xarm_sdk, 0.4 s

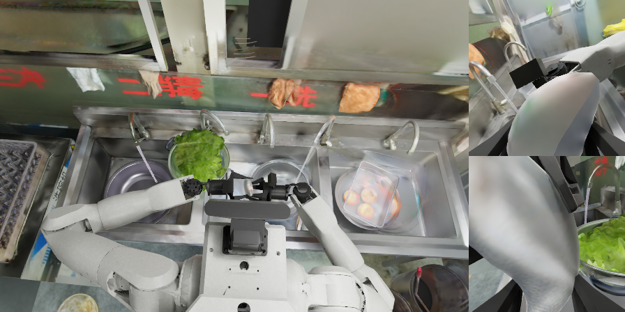R 362 -16 183, 1 100 -1, 98 -1 -20, 43. L 355 -25 247, 6 -100 -3, -95 -5 -32, 59. Camera -27 22 1310, 43 1 -90, 4 -100 0
right.set_servo_cartesian([361.5, -15.7, 182.9, -92.6, -78.2, 2.1])
right.set_gripper_position(408)
left.set_servo_cartesian([355.5, -24.7, 246.6, -95.9, -71.5, -170.9])
left.set_gripper_position(555)

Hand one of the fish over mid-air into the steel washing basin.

right.set_servo_cartesian([360.9, -15.5, 184.5, -92.6, -78.2, 2.1])
right.set_gripper_position(652)
left.set_servo_cartesian([355.7, -24.5, 245.8, -97.4, -71.4, -169.4])
left.set_gripper_position(515)
